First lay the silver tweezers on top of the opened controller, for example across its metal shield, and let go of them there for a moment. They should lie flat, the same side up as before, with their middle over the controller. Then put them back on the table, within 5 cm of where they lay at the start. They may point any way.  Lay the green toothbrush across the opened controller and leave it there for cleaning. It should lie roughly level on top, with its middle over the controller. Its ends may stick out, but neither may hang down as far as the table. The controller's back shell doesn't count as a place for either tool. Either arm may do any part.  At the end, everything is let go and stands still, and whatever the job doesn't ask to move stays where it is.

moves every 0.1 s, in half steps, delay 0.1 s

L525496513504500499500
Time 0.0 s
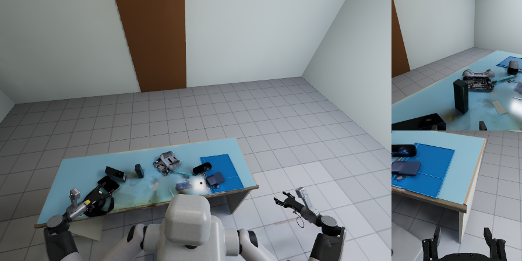C549 R636749335460559571588503547071e612716226 L376746345553527581583502445071e395724230

L547492528508500497500
L587492547513502496500
L612492558517502496500e511508491
L627492562517502496500e506508497
L628498560513502496500
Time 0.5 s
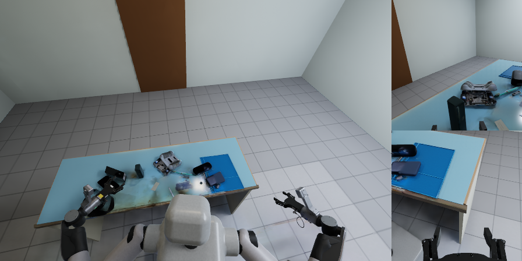C549 R636749335460559571588503547071e612716226 L392744356552518584584506447071e397727230

L629496561513504496500
L629490561513504494500
L631488561511504495500
L631488561508506497500
L632488559506508499500
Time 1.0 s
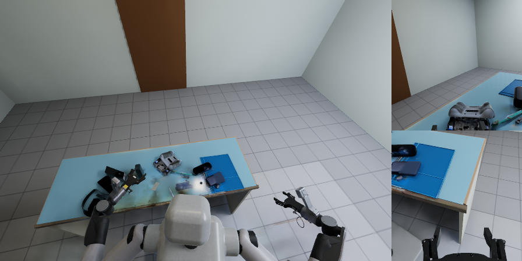C549 R636749335460559571588503547071e612716226 L422744372551508585585508448071e395731236

L632488557504508500500
L634484553502508502500
L635482551501510504500
L633478547501514508500
L632476543499514512500
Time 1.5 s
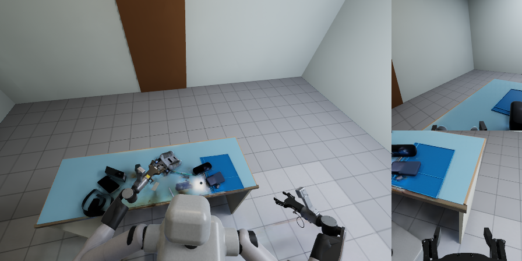C549 R636749335460559571588503547071e612716226 L453741387555508583583510445071e385733258

L623468535498516518500
L618460527499518522500
L610452522501518526500
L611450514500520528500
L608450505502522534500
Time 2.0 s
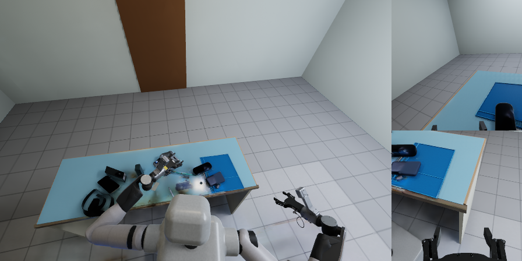C549 R636749335460559571588503547071e612716226 L481738394562525574571523433071e387738287

L605456499501524538500
L592460491503528541500
L582466486505528543500
L563478482504526545500
L556484473505528543500
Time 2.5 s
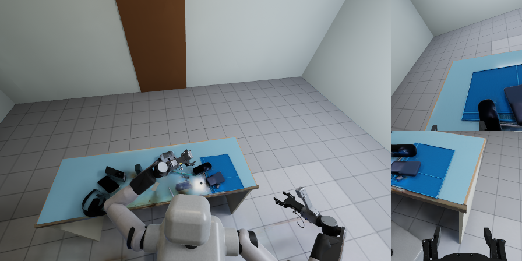C549 R636749335460559571588503547071e612716226 L504732392564549560542543420071e398733316

L538490470507528543460
L526498467506528545460e510386550
L509504461504526547467e508384535
L497508457504526547486
L484516454504526545495
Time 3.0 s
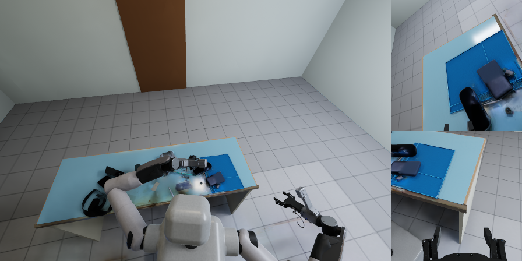C549 R636749335460559571588503547071e612716226 L511733381553572545500553415029e402710330

L474522448502528545500
L461534443500530544500
L451542443499530544500
L435560443495532540500
L426570446491534537500
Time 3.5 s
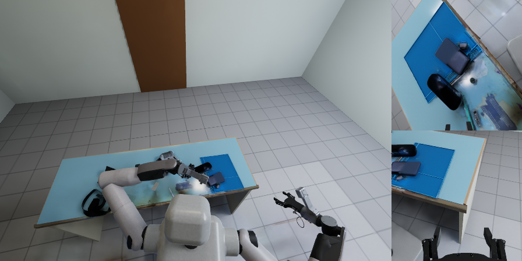C549 R636749335460559571588503547071e612716226 L502742367532589533458544421026e401692329

L418586447488534535500e472476468
L417594451486534531500e475482471
L415600451482532528500
L417602451479532526500
L429592457479528522500
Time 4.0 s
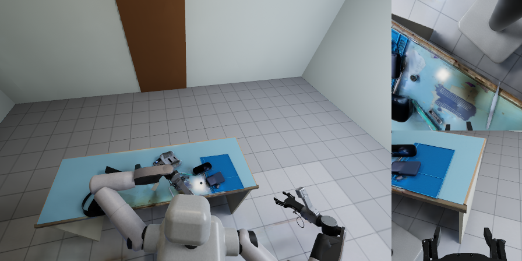C549 R636749335460559571588503547071e612716226 L482764354513598514425519437026e396688323

L436580464481522520500
L451558476486518516500e508486503
L462544483488514513500e511476505
L478520497495506507500
L492506501
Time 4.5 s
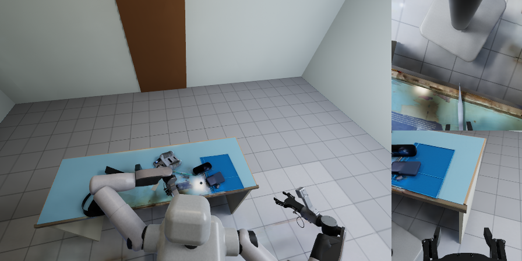C549 R636749335460559571588503547071e612716226 L470780347501600500414501450026e395688322

hold
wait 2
L500504498
L501508494
L501510492
L501512488500498500500e514474504
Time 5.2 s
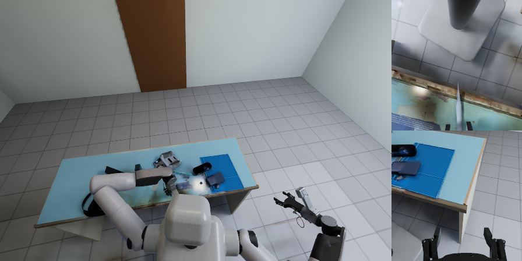C549 R636749335460559571588503547071e612716226 L469781347500600500414500449026e396688323

L501512488e515466506
L497506494
L498508498
L500510498
L500510498e509488505
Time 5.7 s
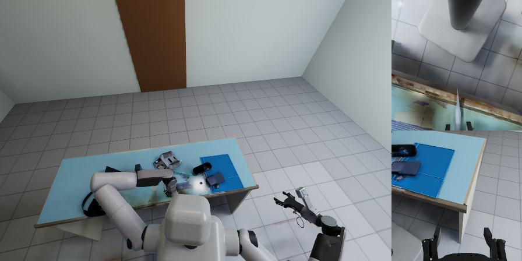C549 R636749335460559571588503547071e612716226 L470783346500600500414500449026e398684323

L500508498e509486505
L498504502
L498506502
L498506500
L500508498
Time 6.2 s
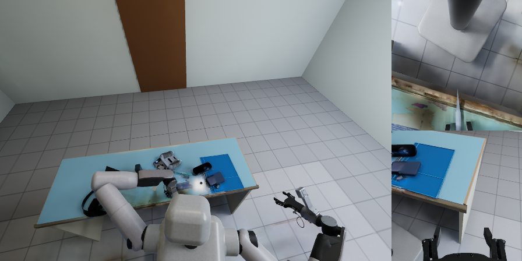C549 R636749335460559571588503547071e612716226 L470785346500600500414500449026e399683324

L500508498
L500508498
L498508500
L498508500
L500508500
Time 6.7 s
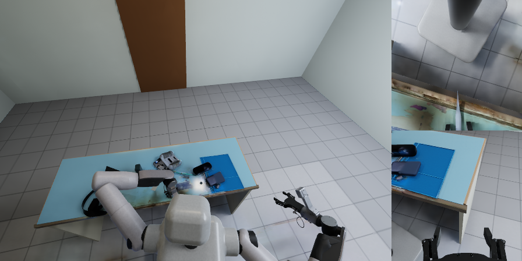C549 R636749335460559571588503547071e612716226 L470787345500600500414500449026e399683325

L500508500
L498510498
L498510498
L500500500
hold
L500498500
hold
L500502500500500500493
L500506500500500500493
L500508500500500500489
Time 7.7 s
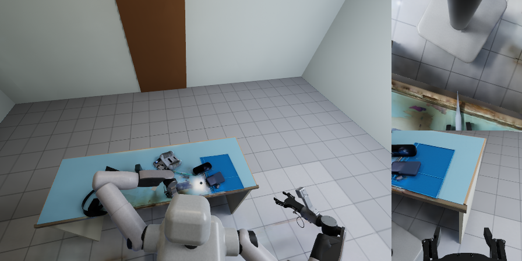C549 R636749335460559571588503547071e612716226 L470787346500600500414500449022e400684325

L500508500500500500492
L498506498500500500483
L498504498500500500487
L498502498500500500492
L498502498500500500492
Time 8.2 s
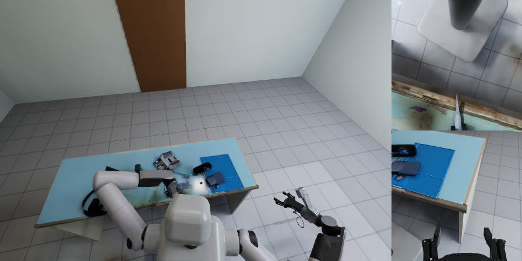C549 R636749335460559571588503547071e612716226 L470788346501600501414501449009e399683325

L498502498500500500492
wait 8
L500480498
L500458498
L500418512500496498492
L497394522502492498492
L485406559506488499492
L469428585504486499492
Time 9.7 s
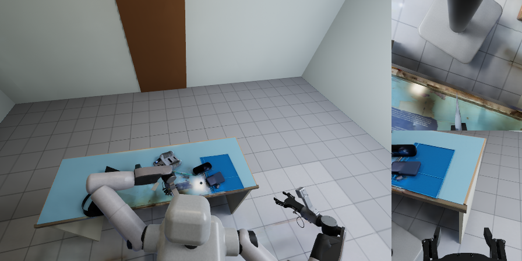C549 R636749335460559571588503547071e612716226 L468773347500600498416499445009e397679320

L457460601502482498492e505476493
L454482607504480499492e514480504
L448496606502480502492
L451498605500480500492
L451500603500480500492
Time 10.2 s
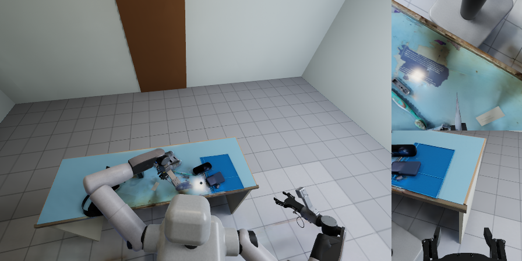C549 R636749335460559571588503547071e612716226 L457767371500600499425500433009e398676320

L451502603500480500492
L458502592500484500492
L464500578500488500492
L475498557500492500492
L484498546
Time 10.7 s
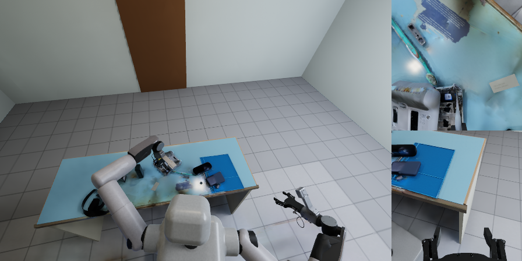C549 R636749335460559571588503547071e612716226 L446767393500600499435499424009e404679327

L495498524e517492510
L501496508e510490503
L500494504
L503494504
L503494504
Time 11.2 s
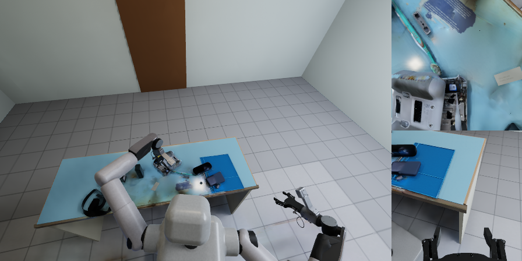C549 R636749335460559571588503547071e612716226 L444768397500600499436499423009e407679329

L504494502
L502496502
L502496502
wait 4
L498524502
L494548503500502500492
L492562497
L495560495
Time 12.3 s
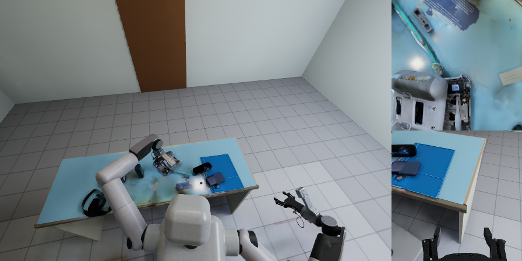C549 R636749335460559571588503547071e612716226 L444772398500600500435500424009e407680330

L497544496
L495532495
L496520498
L496516498
L496510500
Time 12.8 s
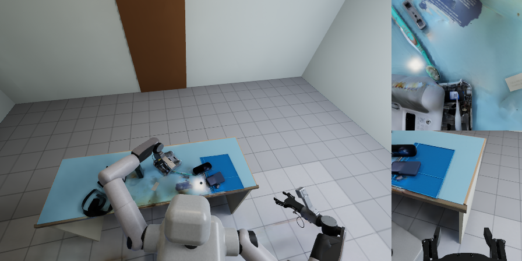C549 R636749335460559571588503547071e612716226 L444780398500600499435500424009e407683331

L496506498
L498504498
L498504498
L498504498
L498504498
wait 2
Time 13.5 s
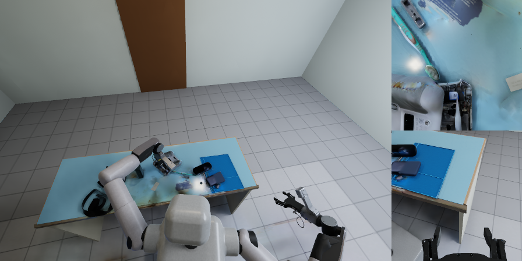C549 R636749335460559571588503547071e612716226 L443780398500600499435499424009e407684332

hold
L500502500500500500514
L500502500500500500514
L500500498500500500512
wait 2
L498498504
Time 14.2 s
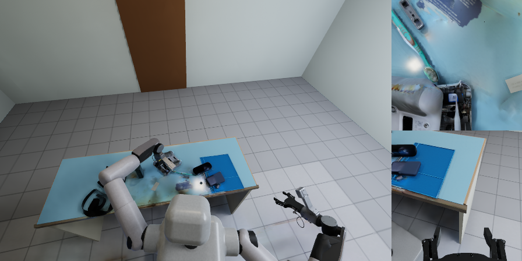C549 R636749335460559571588503547071e612716226 L444781397500600499435499424022e407684332

hold
L498490502
L500482500
L502474500
L504468500
L504474500
L504484500
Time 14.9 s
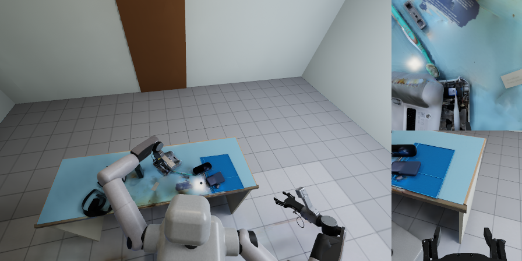C549 R636749335460559571588503547071e612716226 L443776397500600499436499424022e407682331

L502494498
L502496498
hold
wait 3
L502512500
L500528500
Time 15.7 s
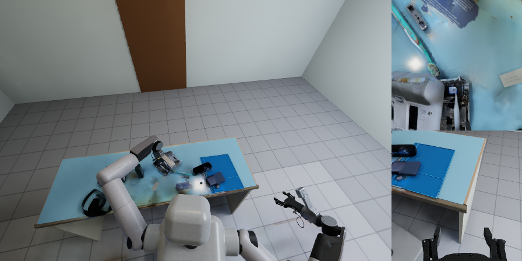C549 R636749335460559571588503547071e612716226 L443775397500600499435500424022e407681330

L498534498
L496532498
L498522500
L498516498
L498508500500500502478
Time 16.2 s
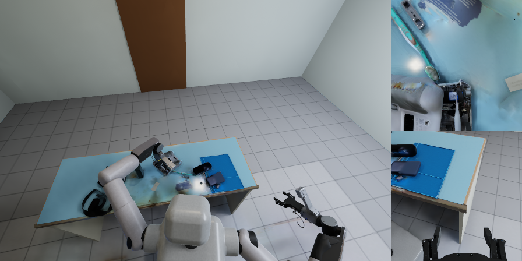C549 R636749335460559571588503547071e612716226 L444780397501600499435500424022e407683331

L498506500500500502478
L498504500500500500489
L498504498500500500492
L496504498500500502492
L498504498500500502492
L498504500
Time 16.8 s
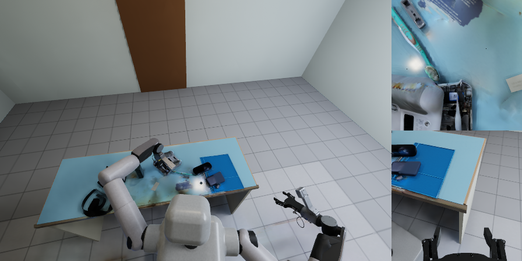C549 R636749335460559571588503547071e612716226 L444781397500600500435500424009e407683331

L498504500
L498504498
L498504498
L498504498
L498504498
L498504498
L498504498
L498480498
L498456498
L512428481500504498492
L525412463502508498492
L543444433502514498492
